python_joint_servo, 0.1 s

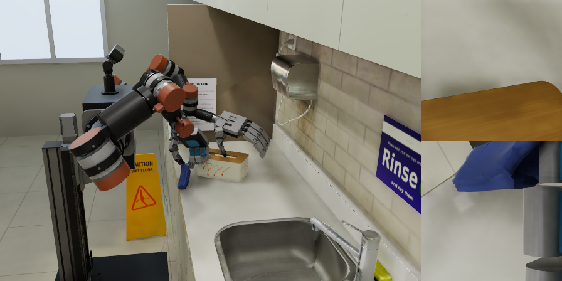R joints 29 112 121 79 7 -4 -47, 296 -33 84, -24 -61 -76, -85 -24 46, 0, tips -98 -78 125, -87 -93 123, -50 -87 90, -26 -103 88. L joints -45 112 -159 74 -51 -45 101, 541 26 123, 16 37 -91, 98 -13 12, 143, tips -103 37 147, -157 205 126, -125 219 128, -95 235 127. Camera 173 -1768 840, 13 93 -34, 99 -14 0
right.servo_j([0.499, 1.962, 2.109, 1.386, 0.120, -0.065, -0.813])
right.gripper.move(0.000)
right.move_thumb(-0.098, -0.078, 0.125)
right.move_index(-0.087, -0.093, 0.123)
right.move_middle(-0.050, -0.087, 0.090)
right.move_ring(-0.026, -0.103, 0.088)
left.servo_j([-0.781, 1.955, -2.776, 1.291, -0.883, -0.783, 1.769])
left.gripper.move(0.143)
left.move_thumb(-0.103, 0.037, 0.147)
left.move_index(-0.157, 0.205, 0.126)
left.move_middle(-0.125, 0.219, 0.128)
left.move_ring(-0.095, 0.235, 0.127)

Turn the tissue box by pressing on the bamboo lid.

right.servo_j([0.417, 1.966, 2.222, 1.451, 0.573, -0.256, -1.311])
right.move_thumb(-0.097, -0.078, 0.125)
right.move_index(-0.087, -0.093, 0.122)
left.servo_j([-0.782, 1.951, -2.783, 1.303, -0.873, -0.776, 1.764])
left.gripper.move(0.144)
left.move_index(-0.158, 0.206, 0.126)
